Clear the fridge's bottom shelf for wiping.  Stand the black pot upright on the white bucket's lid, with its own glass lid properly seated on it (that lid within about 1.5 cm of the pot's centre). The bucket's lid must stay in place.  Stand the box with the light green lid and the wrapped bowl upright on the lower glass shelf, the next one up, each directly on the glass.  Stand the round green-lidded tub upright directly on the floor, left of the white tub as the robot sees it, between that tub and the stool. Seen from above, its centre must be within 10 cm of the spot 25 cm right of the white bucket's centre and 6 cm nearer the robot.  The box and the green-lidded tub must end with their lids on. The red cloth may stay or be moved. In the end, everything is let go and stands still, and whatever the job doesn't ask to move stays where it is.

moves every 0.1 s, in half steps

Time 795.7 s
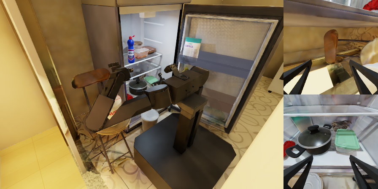C535 R534683566441538571577500564099e613707489 L449608464443537573524593472099e445620365

L499498502e500502500
L495496503506498499500e497508503
L488490505511496499500e498518506
L478490508516494500500e497530510
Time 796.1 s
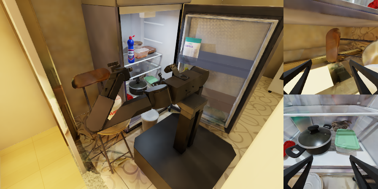C535 R534683566441538571577500564099e613707489 L447606464440532573523595477099e445622365

L474490512520492498500e494542516
L467488509525490495500e496554517
L455486501529486493500e500562516
L442490488530482491500e507572511
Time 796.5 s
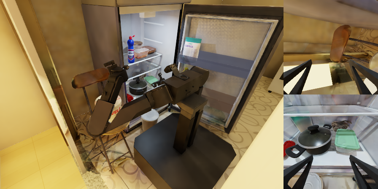C535 R534683566441538571577500564099e613707489 L440602464433519572524597497099e445631367

L434496476532476490500e513578506
L424502460536470488500e524584499
L418512442535466490500e533588491
L411522419533462488500e545590483
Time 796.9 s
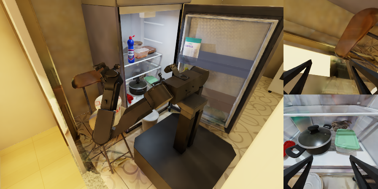C535 R534683566441538571577500564099e613707489 L428600457421506561525594523099e449644367

L410530399530456489500e554586475
L410538376526450490500e565580468
L422546360522450492500e573574462
L432550344519446493500e581566456
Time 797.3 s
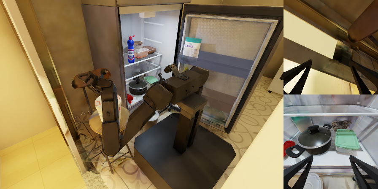C535 R534683566441538571577500564099e613707489 L412604433406498533515587547099e460660361

L448550334515444494500e584554455
L465546336508446496500e584542452
L479540337504450498500e585532454
L492532350500454500500e580522457
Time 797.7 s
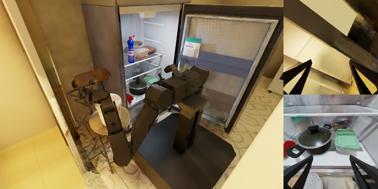C535 R534683566441538571577500564099e613707489 L405610398400495493492583555099e477668352

L501526364499458502500e572516461
L507522389497468500500e560510469
L508518415498474499500e548506477
L505514444498482499500e530504486
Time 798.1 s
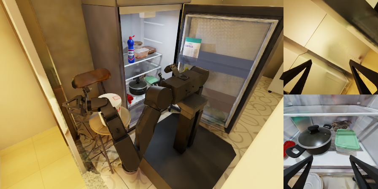C535 R534683566441538571577500564099e613707489 L407611380404492473479583552099e486669346

L499512476498494499500e516502493
L497514485
L496514489
L496514489501496496500
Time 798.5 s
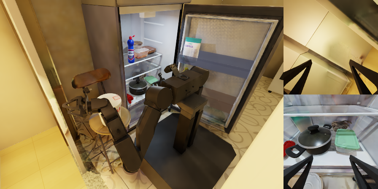C535 R534683566441538571577500564099e613707489 L407611378404491472478583551099e488669345

L496514489501496496500
L496512492
L498512493
L498506496
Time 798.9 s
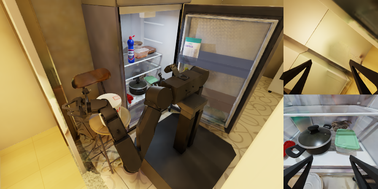C535 R534683566441538571577500564099e613707489 L406613378404493471478583551099e488670345

L498504496
hold
hold
L493526496497500495500e513504497
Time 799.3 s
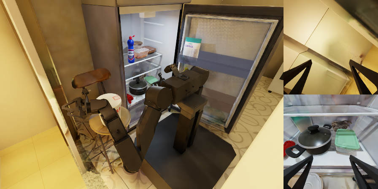C535 R534683566441538571577500564099e613707489 L406613377405493471478583551099e490670345

L478596489494498482500e544520495
L468702476488498464500e590538492
L483810465481500445500e635546490
L500728469486498457500e596528494
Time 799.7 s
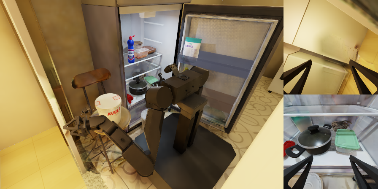C535 R534683566441538571577500564099e613707489 L403652371406511469497591542099e507676344

L538752464483500452500e608518496
L586778465475510456500e633506496
L585746469483504455500e610502495
L639770454483502445500e630498506
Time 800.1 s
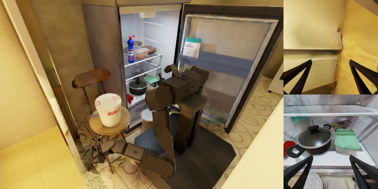C535 R534683566441538571577500564099e613707489 L418699364411532469524593528099e531678343

L649712480481520461500e614484506
L624664486488510464500e584484502
L642658473492502460500e586486512
L580580501497510482500e546488507
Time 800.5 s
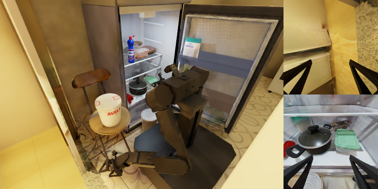C535 R534683566441538571577500564099e613707489 L441728361416548473544588517099e547675345

L546544504498506490500e522492502
L527526499501500493500
L500504503
L494496508
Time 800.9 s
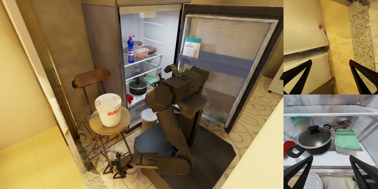C535 R534683566441538571577500564099e613707489 L446733361418551474548586516099e550674345

L495498506
L494498508
L495498506
L495498506
L496498505
L496498505
L499498504
hold
R498502499e500500500
R494506498502500494500e496500499
R488512493506498487500e491502498
R476518485507496482500e488502495
R467530478509494476500e482504493
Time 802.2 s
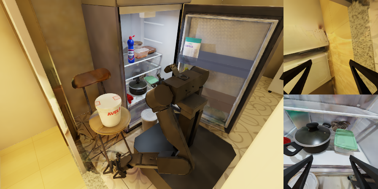C535 R533684565445539574576487563099e612707489 L446733361418551474548586516099e550674345

R459534474510492472500e479504491
R457536470513492469500e476504491
R454536467515492466500e474504491
R451536462516490462500e472504490
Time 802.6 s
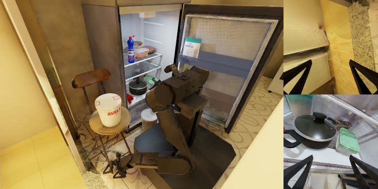C535 R527690561453542577567461562099e608707487 L446733361418551474548586516099e550674345

R448534459518490460500e468504489
R446530458520488460500e468504489
R445524454523488459500e466502490
R447520454523490459500e466502490
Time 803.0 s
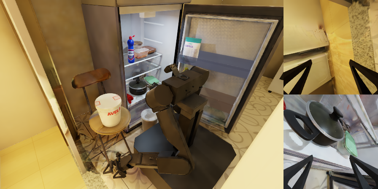C535 R520695555461542582550435557099e604708486 L446733361418551474548586516099e550674345

R447516451525488461500e465502489
R449508455526488462500e465500489
R453504453526490462500e465500489
R455498455527492465500e466500490
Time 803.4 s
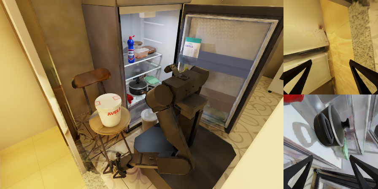C535 R513696547469535588524413543099e598708483 L446733361418551474548586516099e550674345

R456494456524492471500e468500492
R461492460525494474500e471498491
R465488463523494475500e474498491
R467490465519494480500e475498492
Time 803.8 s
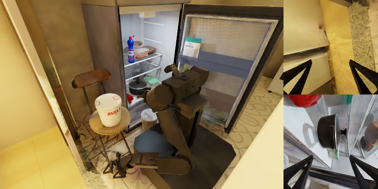C535 R507694540473523594502403524099e593708481 L446733361418551474548586516099e550674345

R473486473516496487500e479498493
R478490476512498489500e483498496
R484494484506498492500e487498497
R486496491e492500501
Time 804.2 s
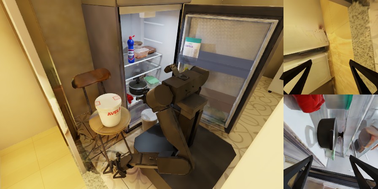C535 R505693537474518595495402517099e591708481 L446733361418551474548586516099e550674345

R491496498
R491496498
R493496496
R493498496
R493498496
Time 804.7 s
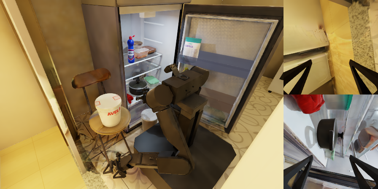C535 R505693536473518595494402517099e591708481 L446733361418551474548586516099e550674345

R494498498
hold
hold
hold
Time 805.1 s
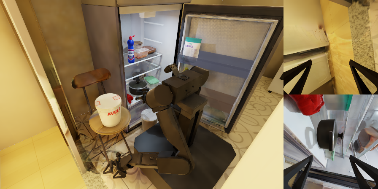C535 R504692536473518595494402517099e590708481 L446733361418551474548586516099e550674345

R494506526502500501460
R485510553500500503460
R487514569500502500460
R495512569501504498480e498490571
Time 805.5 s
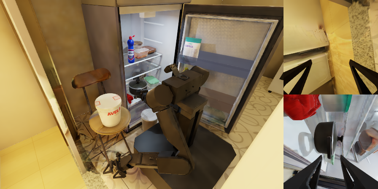C535 R499693543471518594497402518046e587707486 L446733361418551474548586516099e550674345

R504516545e512492564
R505510541505500494500
R497512529
R497512529
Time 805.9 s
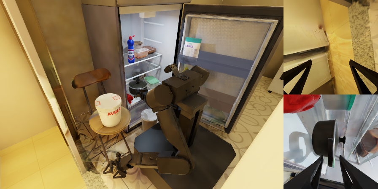C535 R499695549471517594495402517044e588706494 L446733361418551474548586516099e550674345

R501506524e503492534
R505506525e506492536
R507506526
R502508523
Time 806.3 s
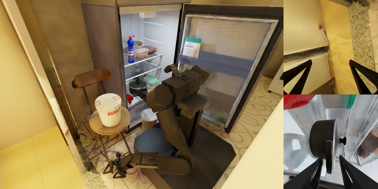C535 R498695553472517594496402517044e587704499 L446733361418551474548586516099e550674345

R502508520
R504506524
R505506525e507492529
R509506520e510492532
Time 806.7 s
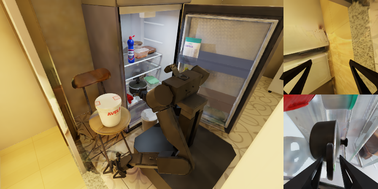C535 R497696555471518594496402518044e587704501 L446733361418551474548586516099e550674345

R510502516
R506504505
R505506504
R506506505
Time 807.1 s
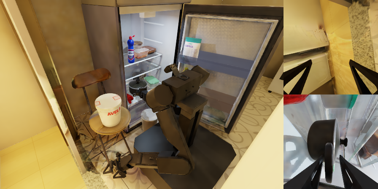C535 R497696556471517594496402517044e587703503 L446733361418551474548586516099e550674345

R506506505
R505502504
R503502503
hold
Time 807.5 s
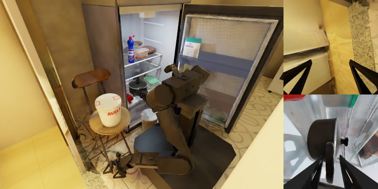C535 R497696557472517594496402517044e588703504 L446733361418551474548586516099e550674345

hold
R502500501500500500460
R500500500500500500460
R500500500500500500470
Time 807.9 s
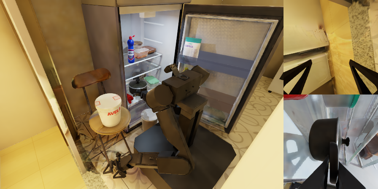C535 R498697557472518594495402517013e588703504 L446733361418551474548586516099e550674345

R500496500502500501488
R500498500500500500488
R501498498500500500488
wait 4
R500488500513500503490
R500480500523500506490
